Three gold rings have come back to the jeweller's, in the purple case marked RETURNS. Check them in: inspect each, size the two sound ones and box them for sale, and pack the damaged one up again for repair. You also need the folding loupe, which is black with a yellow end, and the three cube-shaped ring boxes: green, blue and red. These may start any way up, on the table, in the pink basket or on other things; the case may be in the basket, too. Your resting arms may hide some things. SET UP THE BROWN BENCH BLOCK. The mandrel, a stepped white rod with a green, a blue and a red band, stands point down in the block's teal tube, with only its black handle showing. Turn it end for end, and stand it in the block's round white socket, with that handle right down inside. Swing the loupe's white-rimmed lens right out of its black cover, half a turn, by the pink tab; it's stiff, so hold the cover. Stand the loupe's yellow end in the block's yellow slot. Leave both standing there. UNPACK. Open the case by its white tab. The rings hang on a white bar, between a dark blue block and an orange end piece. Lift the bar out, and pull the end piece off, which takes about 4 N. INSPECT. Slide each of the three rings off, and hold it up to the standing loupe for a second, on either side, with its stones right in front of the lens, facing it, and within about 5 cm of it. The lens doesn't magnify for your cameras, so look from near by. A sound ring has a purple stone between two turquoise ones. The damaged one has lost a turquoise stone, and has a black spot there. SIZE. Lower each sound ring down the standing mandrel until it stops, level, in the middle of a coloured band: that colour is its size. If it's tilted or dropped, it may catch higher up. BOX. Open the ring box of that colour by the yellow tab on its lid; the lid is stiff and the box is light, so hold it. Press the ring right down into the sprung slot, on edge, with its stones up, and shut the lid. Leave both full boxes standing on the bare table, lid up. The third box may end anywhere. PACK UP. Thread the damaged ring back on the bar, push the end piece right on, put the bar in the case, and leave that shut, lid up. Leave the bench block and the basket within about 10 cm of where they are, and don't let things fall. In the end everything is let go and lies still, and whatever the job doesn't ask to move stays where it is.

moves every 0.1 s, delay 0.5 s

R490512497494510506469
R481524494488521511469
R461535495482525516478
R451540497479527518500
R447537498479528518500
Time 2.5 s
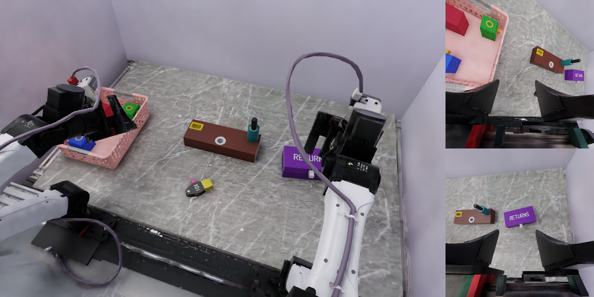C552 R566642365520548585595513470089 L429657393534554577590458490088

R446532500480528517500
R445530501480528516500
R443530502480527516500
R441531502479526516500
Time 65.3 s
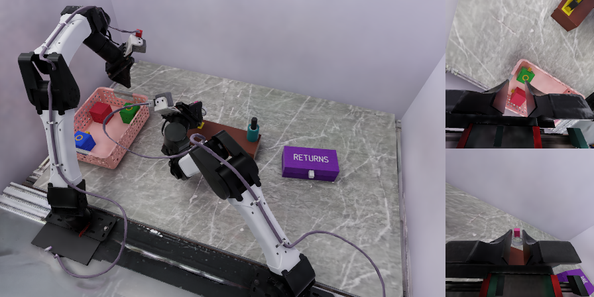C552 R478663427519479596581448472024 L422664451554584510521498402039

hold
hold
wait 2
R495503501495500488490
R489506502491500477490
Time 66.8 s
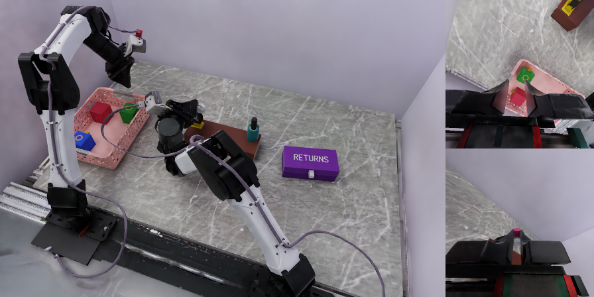C552 R475663428517484597565427477014 L422664451554584510521498402039

R489514503487499469490
R491514502488499471490
R491514502489499472490
R494511501492499479490
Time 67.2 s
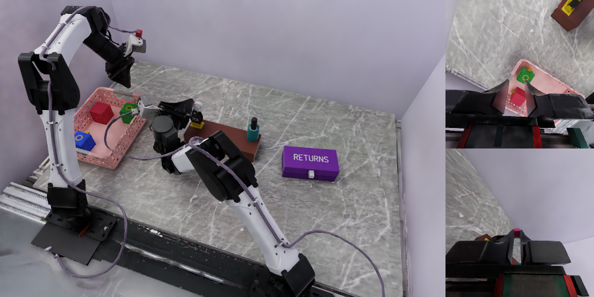C552 R472665430512491599536408487014 L422664451554584510521498402039

R496509500494499486490
R498507499496499492490
R499506499498500495490
R499505499498500496490
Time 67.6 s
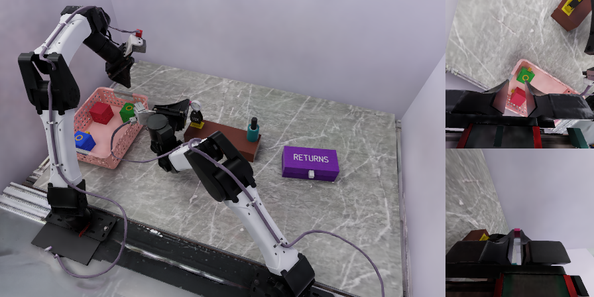C552 R469667430511499599511401498014 L422664451554584510521498402039

R499504499499500497490
R499504499
R500503499
R500503500
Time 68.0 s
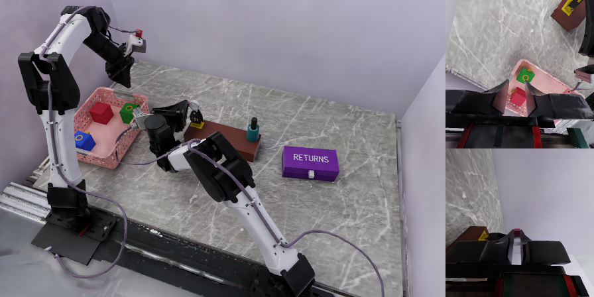C552 R468669431510503599499400503014 L422664451554584510521498402039

R501503500
R501502499
R502502499
R502502499
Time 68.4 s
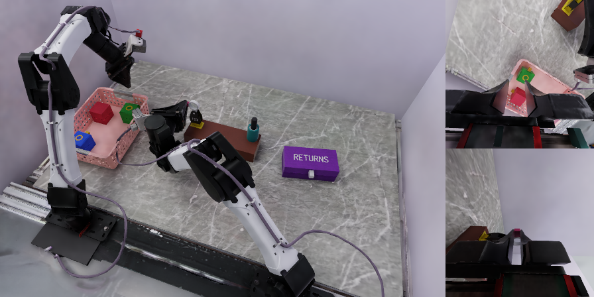C552 R468669431509503600497400503014 L422664451554584510521498402039

R502501499
R502501499499501500516
R502502499499501500516
R502501499499501500514
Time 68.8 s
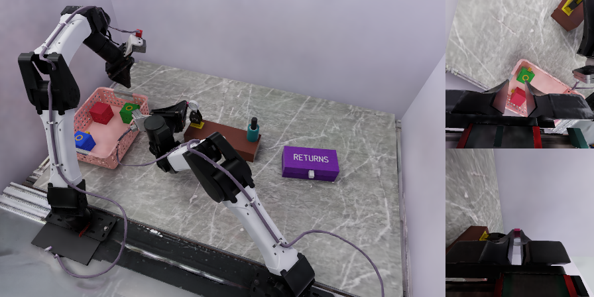C552 R468669431509503600495400503014 L422664451554584510521498402039

R500500500
hold
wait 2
R498497487501499505500
R498496474502500509500
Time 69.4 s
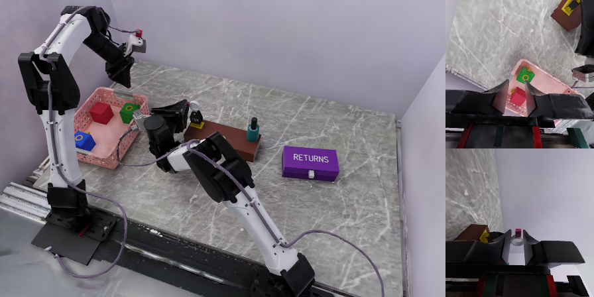C552 R468670430511504599494400504028 L422664451554584510521498402039

R509499466500501520517
R522502463497504530517
R540501470494507542512
R550490478495510551500
R556477483497512557500
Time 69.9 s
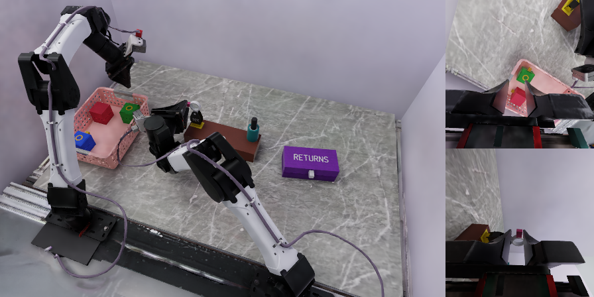C552 R468671429510504599495400504028 L422664451554584510521498402039

R558475486497513558500
R555482485496511558500
R551491483494509556500
R548497481492507556500
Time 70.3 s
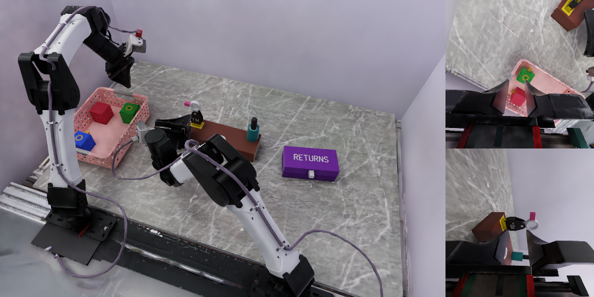C552 R473678418510514598516402513045 L422664451554584510521498402039

R546498480492507555500
R548493481493507553500
R550490481495508550500
R548489483496507544500
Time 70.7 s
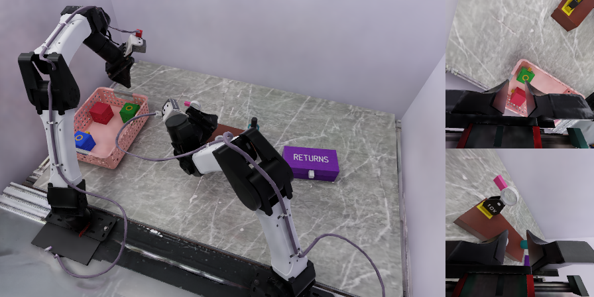C552 R489672414515522596558419509045 L422664451554584510521498402039

R545489484498506539500
R524493489498502528500
R505497492499499518500
R492498495499496510500
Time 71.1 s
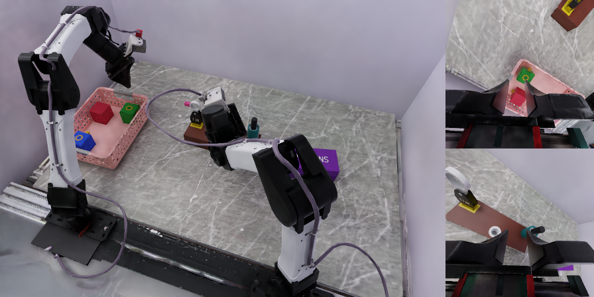C552 R510670408512537592593463503045 L422664451554584510521498402039

R488498495500495505500
R492496496501496503500
R494495497502497502500
R496494498502498502500
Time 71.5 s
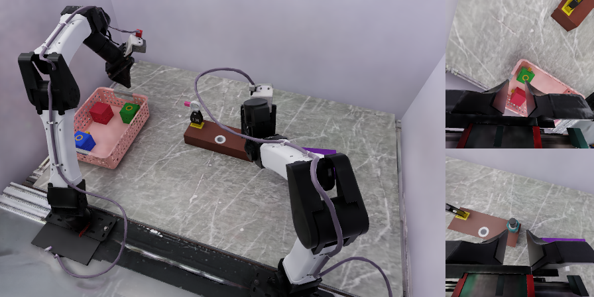C552 R527667405510542590599495491045 L422664451554584510521498402039

R498492499
R499492501
R500495501
hold
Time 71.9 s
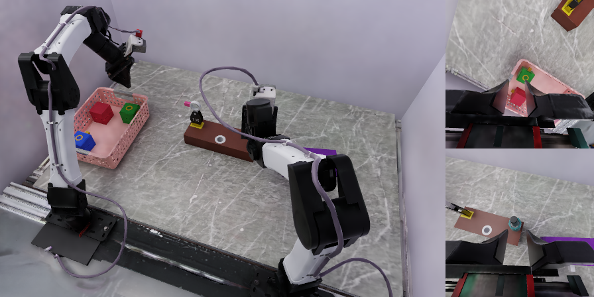C552 R525668405506544590600501493045 L422664451554584510521498402039

hold
hold
R500503508501502499500
R500506514501503499500
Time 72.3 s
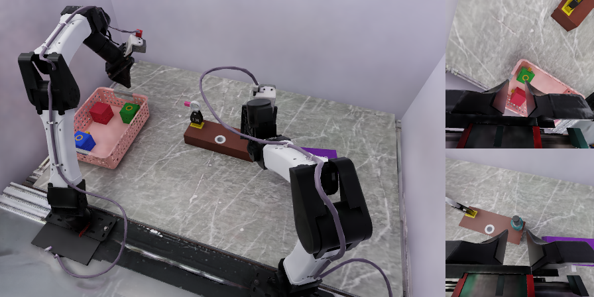C552 R524667404504543590600502495045 L422664451554584510521498402039

R501508518501504499500
R503509517501504499500
R504506518501504499500
R504500518502504500500
R504499519502504500500
R505501519502503499500
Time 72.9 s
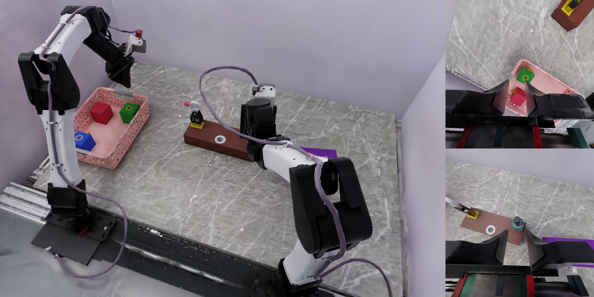C552 R524667405503542591600503495045 L422664451554584510521498402039

R505503518501503499500
R505504517501503499500
R504503516501503499500
R505500513501503499500
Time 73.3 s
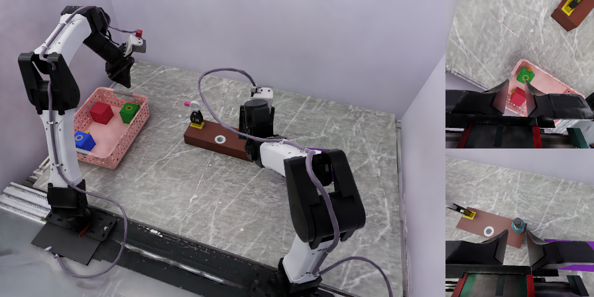C552 R523670407504543590600503495045 L422664451554584510521498402039

R505499511501503499500
R506498510501503499500
R506499510501503499500
R506499510501503499500
